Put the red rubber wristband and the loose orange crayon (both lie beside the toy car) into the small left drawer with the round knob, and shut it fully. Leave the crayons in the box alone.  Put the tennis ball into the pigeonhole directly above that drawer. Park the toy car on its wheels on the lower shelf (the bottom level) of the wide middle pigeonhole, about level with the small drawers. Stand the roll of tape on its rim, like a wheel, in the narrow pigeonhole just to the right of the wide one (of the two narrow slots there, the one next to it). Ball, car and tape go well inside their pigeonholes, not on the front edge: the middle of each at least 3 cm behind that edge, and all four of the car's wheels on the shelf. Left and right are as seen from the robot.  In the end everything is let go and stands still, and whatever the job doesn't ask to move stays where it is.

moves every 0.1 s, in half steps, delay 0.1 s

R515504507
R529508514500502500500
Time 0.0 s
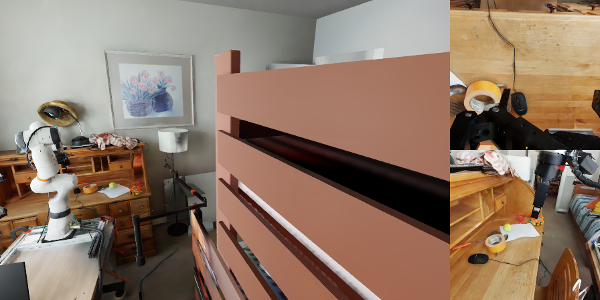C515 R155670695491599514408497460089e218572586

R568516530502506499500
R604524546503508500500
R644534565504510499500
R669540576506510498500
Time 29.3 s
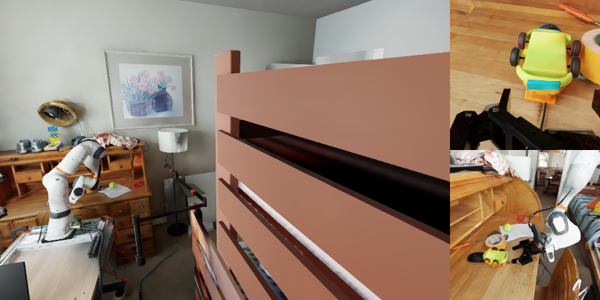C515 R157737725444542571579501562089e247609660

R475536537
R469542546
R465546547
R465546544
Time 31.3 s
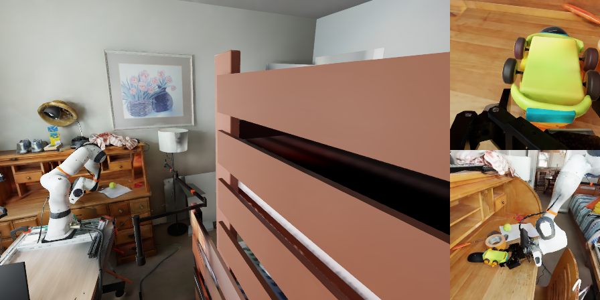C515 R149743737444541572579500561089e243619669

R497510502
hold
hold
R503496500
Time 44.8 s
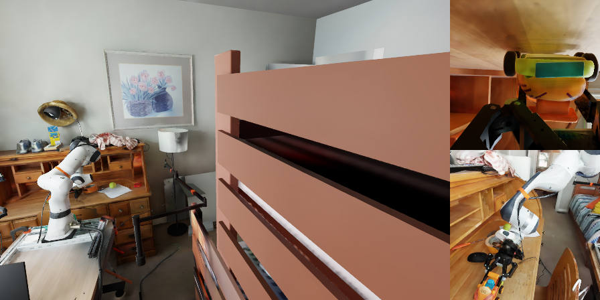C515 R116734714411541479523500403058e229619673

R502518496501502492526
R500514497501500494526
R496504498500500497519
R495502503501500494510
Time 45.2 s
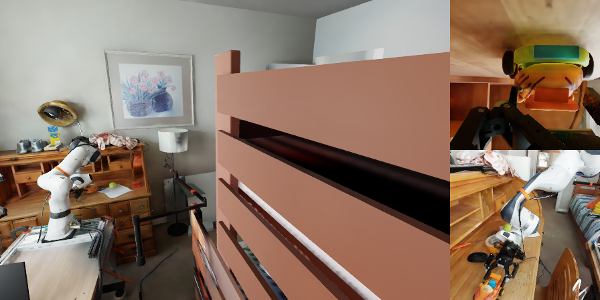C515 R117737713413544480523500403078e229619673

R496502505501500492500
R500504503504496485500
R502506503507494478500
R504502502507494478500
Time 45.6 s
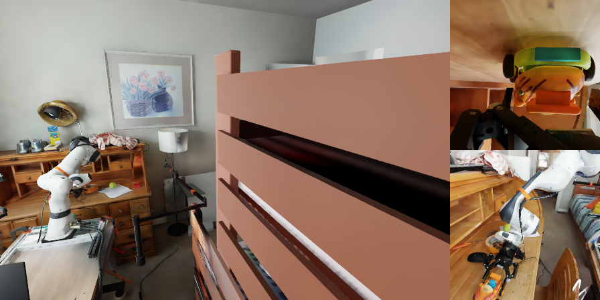C515 R117738713415549480523500403084e228618673

R507502503505494479500
R510500500502496486500
R513502501500498490500
R516502501501500494500
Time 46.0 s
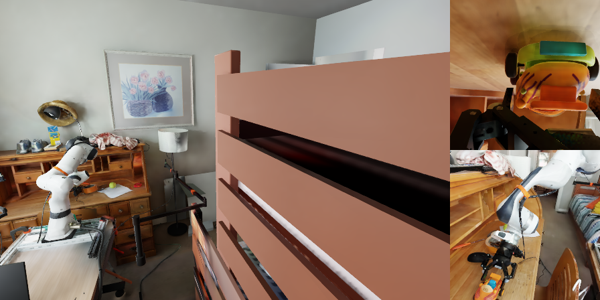C515 R115738713419555479525500403084e223615672

R516504501
R514504500
R510502500
R504498499
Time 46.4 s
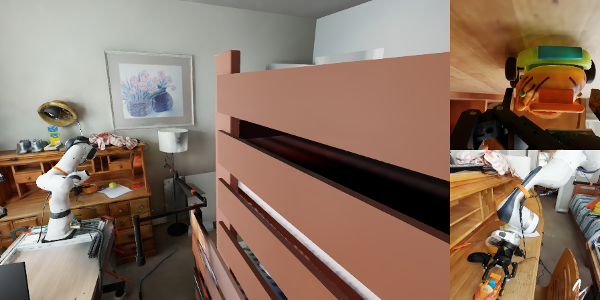C515 R117738714420557480525500403084e223614671

R499496498
R496496498
R496496498
hold
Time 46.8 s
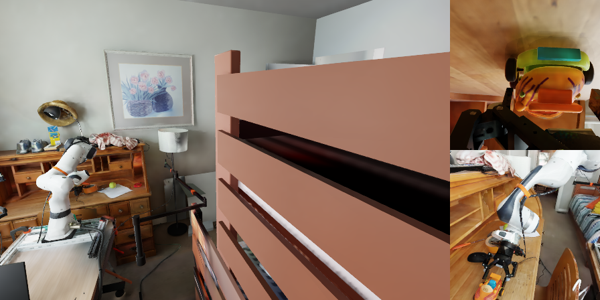C515 R118738714421558480525501403084e222613671

hold
hold
hold
hold
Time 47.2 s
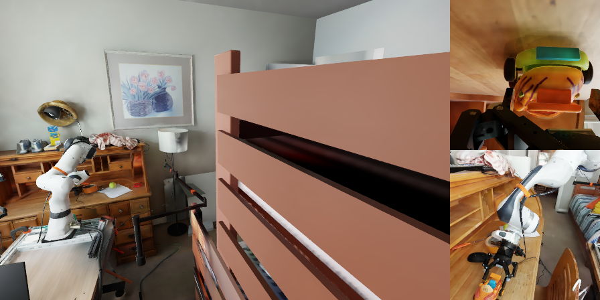C515 R118738713421558479525500403084e222613671

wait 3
R500502503
R498504501
R498504501
R498504501
R498504501500498500460
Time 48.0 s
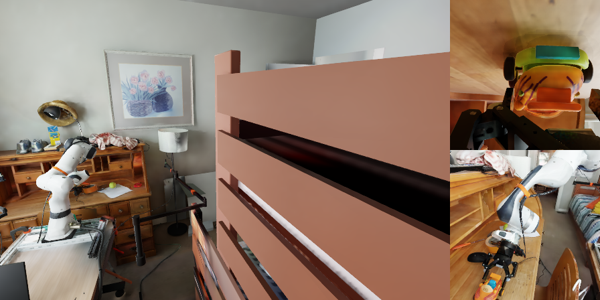C515 R117738713421557479525500403084e222613671

R498504501500498500460
R498504501500498500460
R498502504500500500460
R497502502500500500460
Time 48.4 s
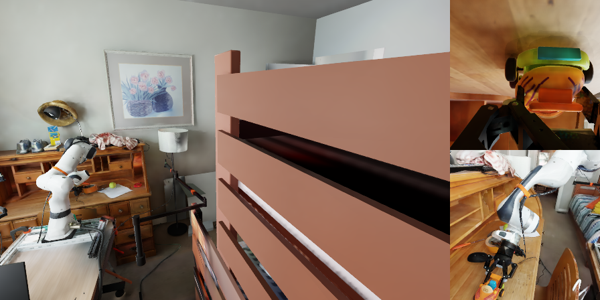C515 R118738713421557479525500403060e222613671

R498502504500500500460
R500488503500500500460
R500474503500500500460
R501450512500506493490
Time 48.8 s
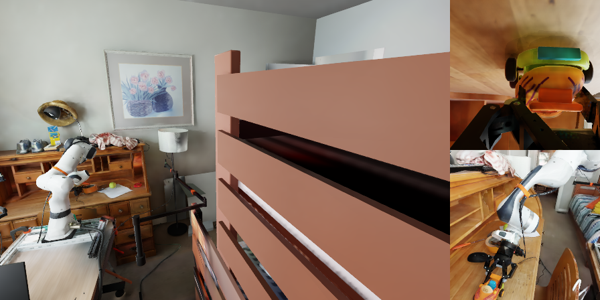C515 R117738713421557479525500403058e222613671

R504428519500510486490
R507418537499524471490
R511418546500534458490
R520426549500544451490
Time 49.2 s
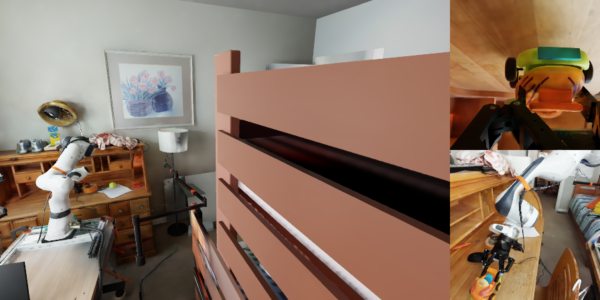C515 R117731719423562484519498402058e219607667

R530434545502548447490
R540438543501550450490
R549440541504552453490
R557442538505554459490
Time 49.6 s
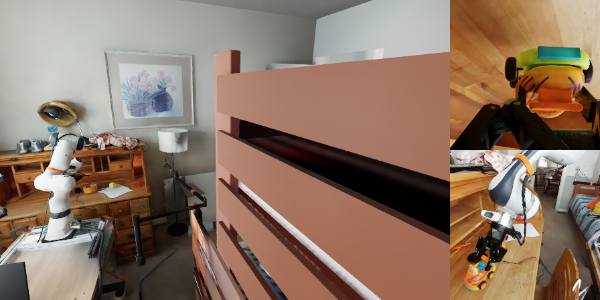C515 R118721728437577499497496400058e208595657

R560444536507554465490
R562446532508554470490
R562448529510554473490
R562450522512552479490
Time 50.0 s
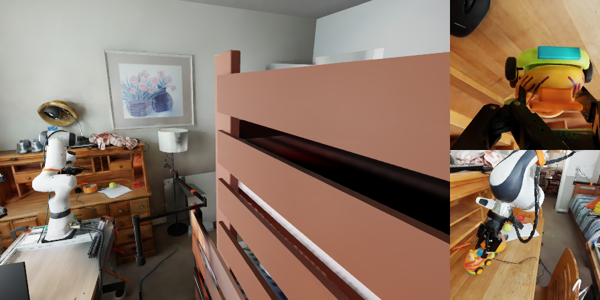C515 R124712736452587516472502404058e200588647

R560450519513552484490
R558454513514550488490
R555456512516548491490
R551460510515546497490
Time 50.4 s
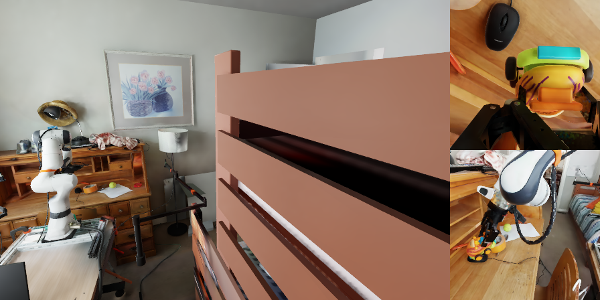C515 R131704741466589531450511414058e196583639

R546464506516546501490
R543468506516546506490
R539472507517546510490
R533478506521548519490
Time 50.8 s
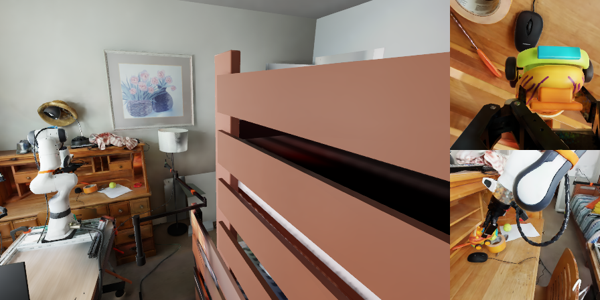C515 R138698745475586544432517428058e194581633

R529482506522550528490
R521492502523546533490
R518502502523544535490
R514512502520536535490
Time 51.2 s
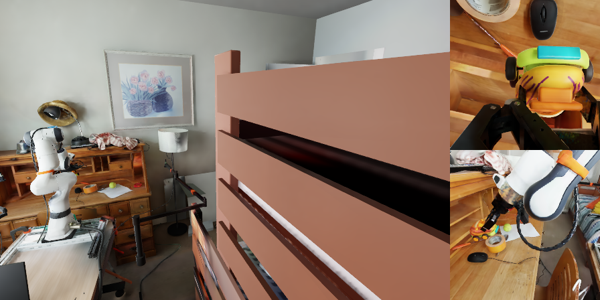C515 R142693747477578559415514449058e191581630

R510518503518530532490
R506520501513522525490
R503518500509516520490
R502514499506510513490
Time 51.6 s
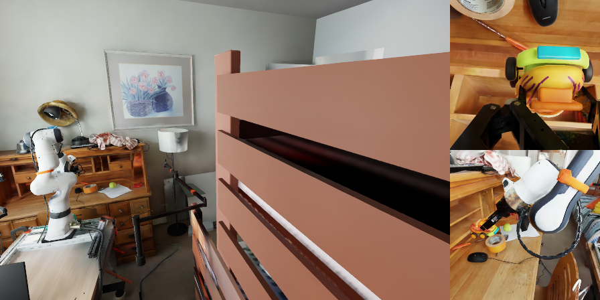C515 R143694748476569568408505462058e189582632

R500512497504506509490
R501510494503502505490
R501510494503502505490
R501510494
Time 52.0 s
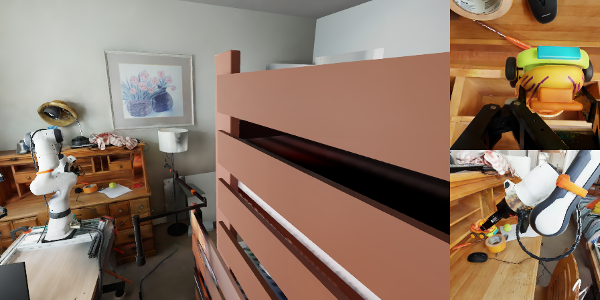C515 R143694749475568570407503464058e188583633

R501510494
R502508496
R502504499
hold
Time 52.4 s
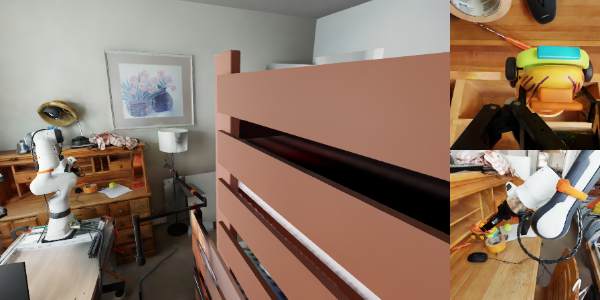C515 R143695748475566570406502465058e188584635

hold
hold
hold
R492502513504498502490
R487504526508498504490
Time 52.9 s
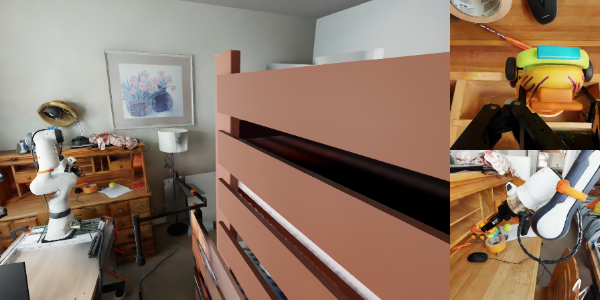C515 R143695748475566571406501465058e188584635

R479512547512498506490
R475518565516500508490
R468520576513500505490
R466520580510500503490
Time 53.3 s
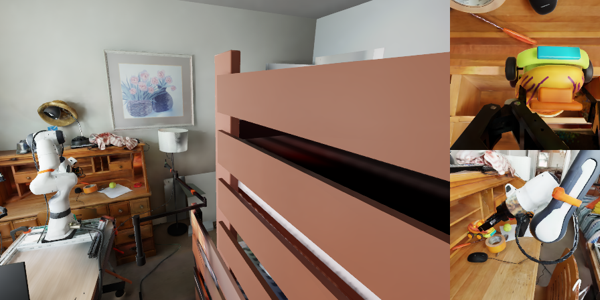C515 R141696753472561574406500465058e186588640

R465514581506500501490
R462506581
R465504579
R467508575
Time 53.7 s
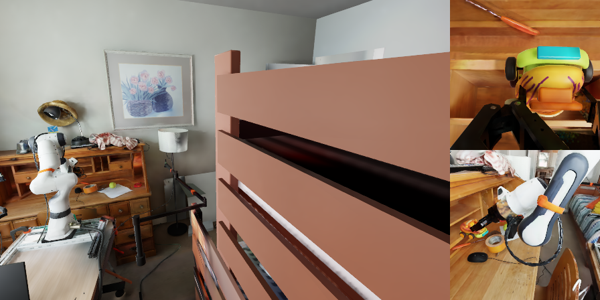C515 R138698761472558576406500465058e183593645

R469508571
R471510567
R470510565
R469508564
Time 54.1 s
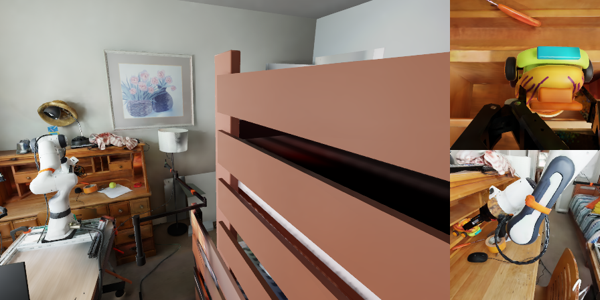C515 R135698770472558577406500466058e182597649

R473508559
R474508553
R479508539
R485508528
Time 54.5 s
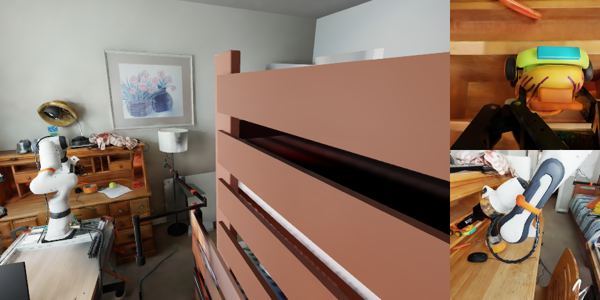C515 R132698776472558577406499466058e181600652

R488508518
R489506513
R491506511
R493506510
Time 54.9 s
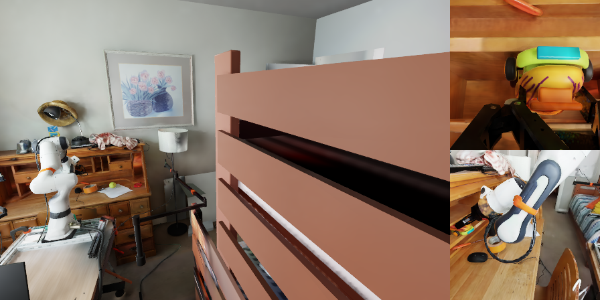C515 R131698778472557577406499466057e180601653

R491506509498498497518
R491506509498498497518
R493506507498498497518
R495504506500498497512
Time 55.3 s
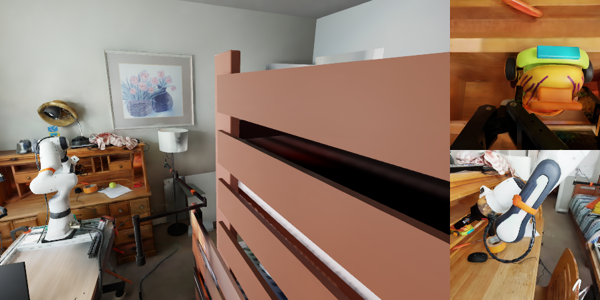C515 R131699778472558576406500466069e180602653

R503500493e493498493
R509500479
R520500456
R529502438498502501500
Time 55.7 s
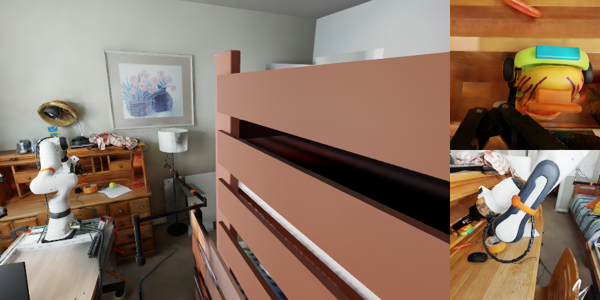C515 R130699779472559576407501464076e180602653

R538506419493504500500
R543506408489506498500
R540502415489506498500
R536498423487506499500
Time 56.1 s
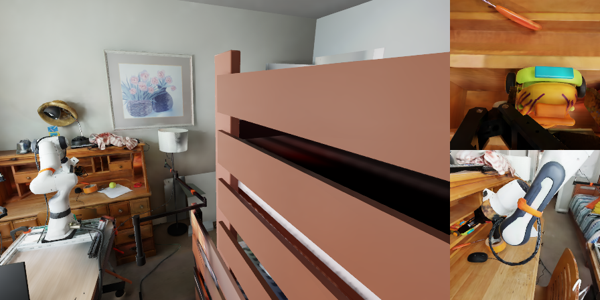C515 R133702772473561575407502464076e180600652

R530496439490506500500
R528496453493506500500
R525496463493506500500
R524496468494506502500
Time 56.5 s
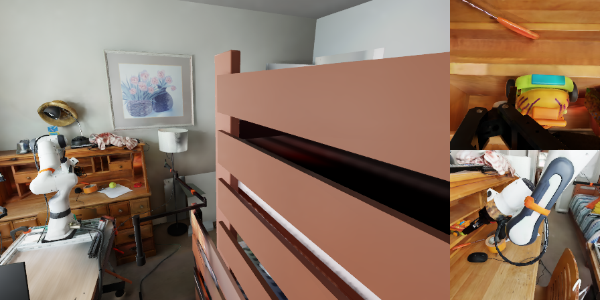C515 R134702768473563573407501464076e181597649

R521496471494506502500
R521496471496506501500
R518496473496506501500
R511498477
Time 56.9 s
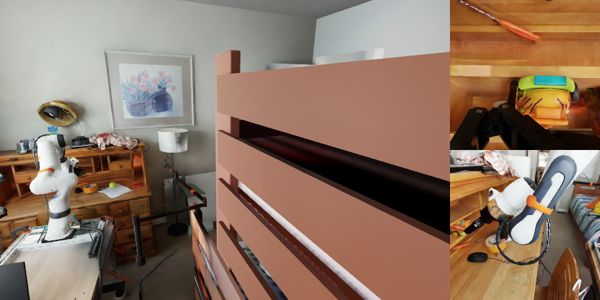C515 R136702766474563573406501466076e181596647

R507500485
R504502495
R504504502
R501504504
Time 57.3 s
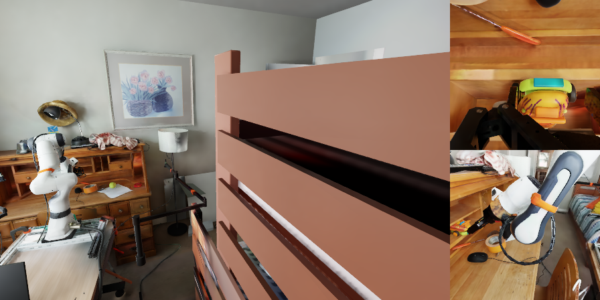C515 R137701763475565572406500467076e181594645

R499502506
R496502505
R496502505
R496502505
R496502505
R496502505
R496502505
R496502505
R496502505
R496502505
R496502505
R498502504
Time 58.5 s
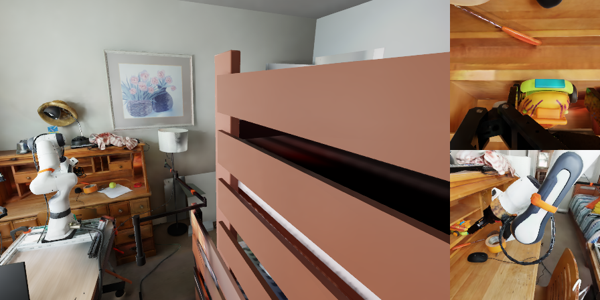C515 R137701763475565572405500467076e181594645

hold
hold
hold
hold
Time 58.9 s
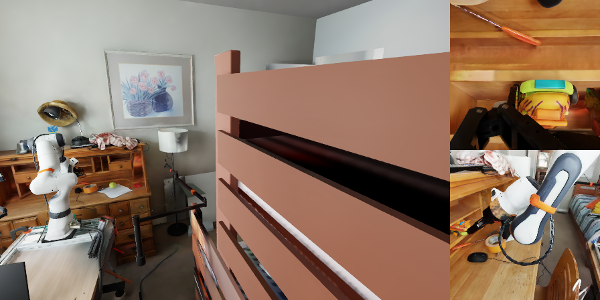C515 R137702764475565572405500467076e181594646

hold
R500498500500500500460
R500498500500500500460
R500498500500500500460
R500498500500500500465
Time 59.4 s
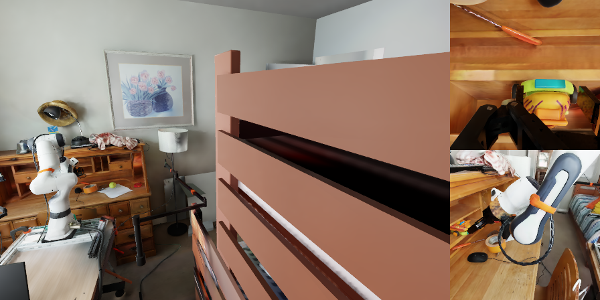C515 R137702764475564572405500467058e181594646

R500498500500500500475
R500498500500500500485
R495500511500500500495
R491500519
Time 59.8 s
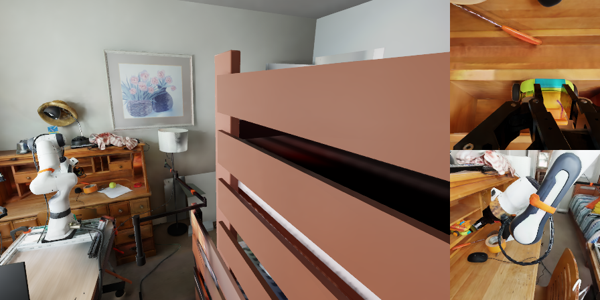C515 R137702764475564572405500468027e181595646

R486502532
R483508539
R486510542
R487510541
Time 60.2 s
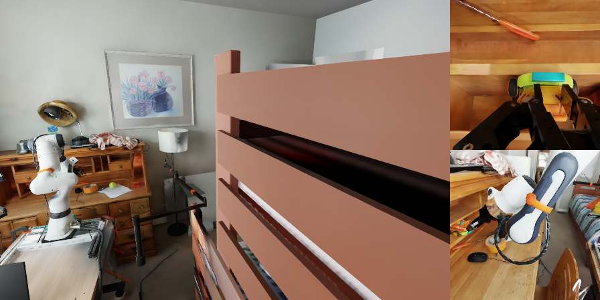C515 R135701767475564573406500467028e180596647

R493510532
R496508522
R499508513
R501508509
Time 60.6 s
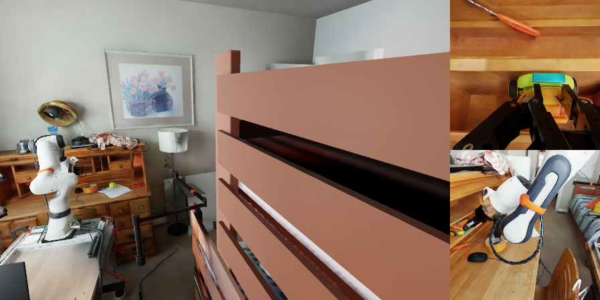C515 R133701771475564573406501467028e179598648

R502506506
R503506505
R503504505
R501504502
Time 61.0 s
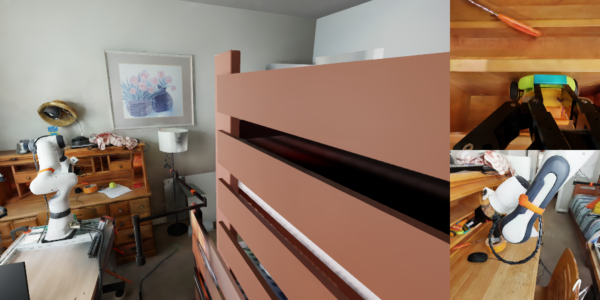C515 R134702772475564573405501467028e179598649

hold
hold
hold
hold
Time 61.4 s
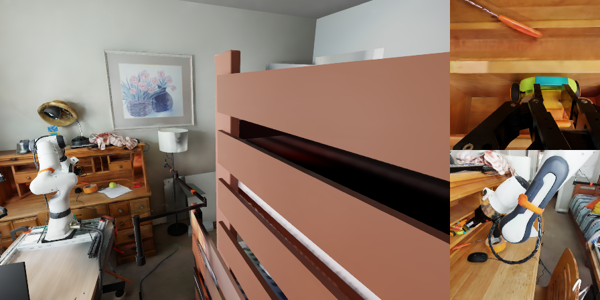C515 R134702772475564572405500468028e179598649

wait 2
R505496487
R511494475
R534494444496498498522
R557492415494498495522
R600514424480498485519
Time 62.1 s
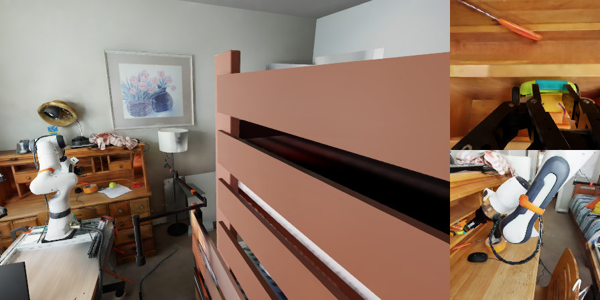C515 R135703770476565572405500468036e180598649

R637536444467496477509
R662560469456494470500
R668572484454494469500
R649572485456492472500
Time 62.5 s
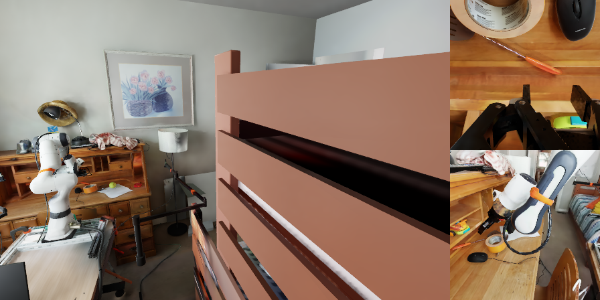C515 R153712765484579559405504468050e188593649

R620568486459490477500
R587558487468490483500
R566550490474490487500
R544542493482490488500
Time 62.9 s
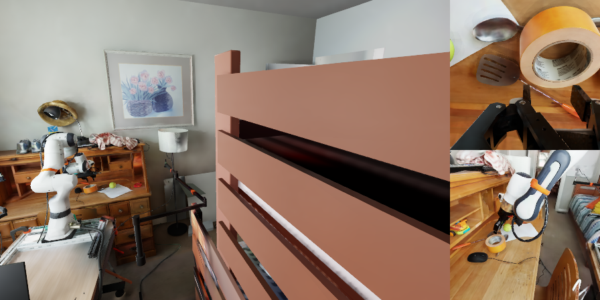C515 R174722763492591541406507466050e199593653

R531534495486490490500
R515522497493492493500
R503514498495492496500
R499508498498494497500
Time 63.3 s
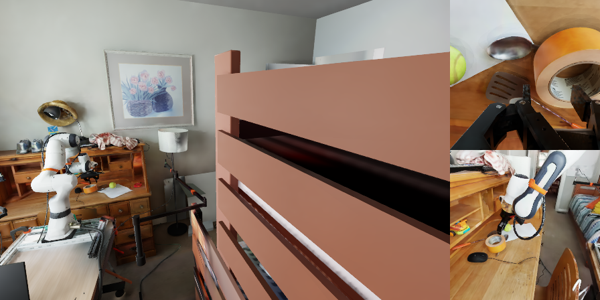C515 R179726763495594535407508464050e201594655

R499504498498494497500
R500504497499494498500
R500502497499494498500
R503502498
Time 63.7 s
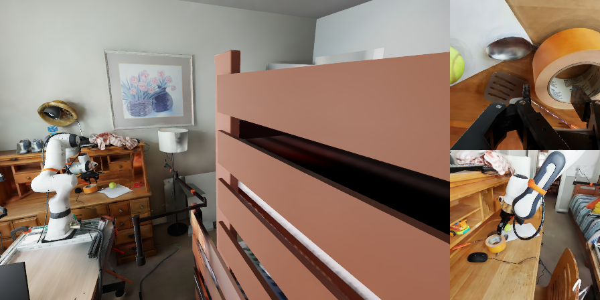C515 R179727763494594534407508463050e201595655

R503502498
hold
hold
hold
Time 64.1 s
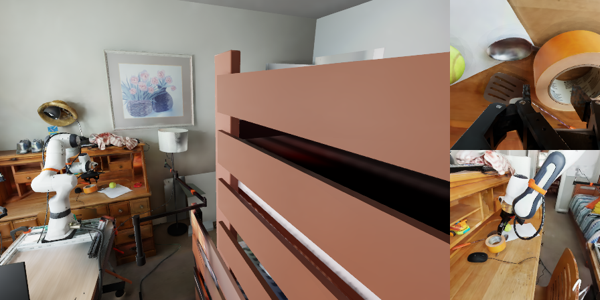C515 R179727763494594534408508461050e201595656

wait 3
R499514506
R499528513499500498500
R498544521
R497552527498502497500
R498552528
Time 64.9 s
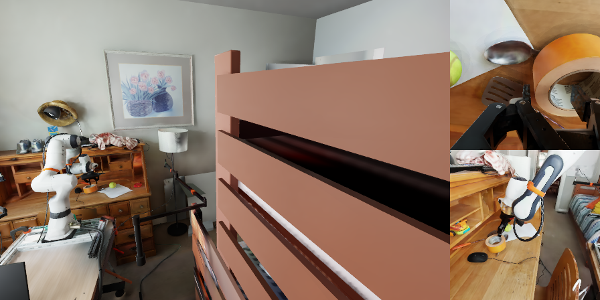C515 R179730763495594533408508461050e201597658

R499538526
R500530524
R499522523
R499520520
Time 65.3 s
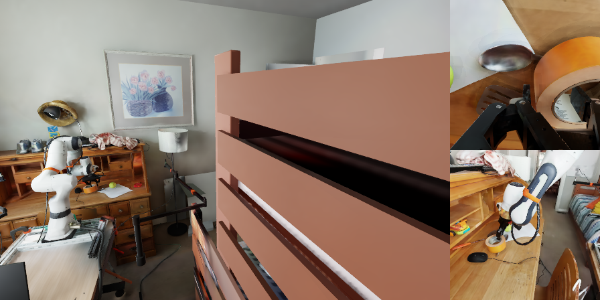C515 R178737765495595531408508461050e200602662

R501518519
R502518516
R502518516
R502518516
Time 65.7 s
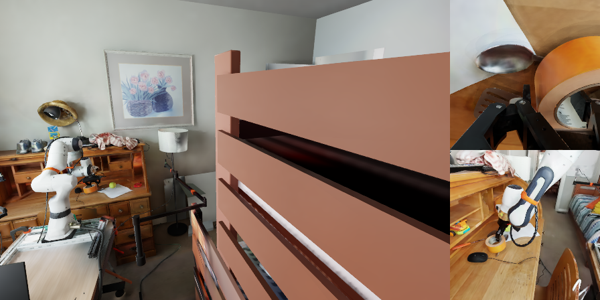C515 R178740767495595531408508461050e199604663

R502512516
R503508515
R502502513
R504500512
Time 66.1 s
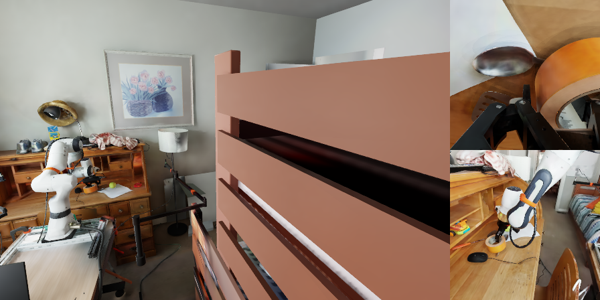C515 R178742767495595531409508460050e199606665

R503498510
R504498509
R503500508
R500500507
